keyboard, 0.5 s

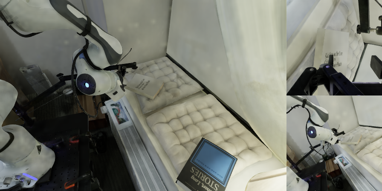R -97 509 643, 27 53 80, 16 -85 51, 64. Camera 688, 0 70 71, 100 0 0

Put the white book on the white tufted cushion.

-
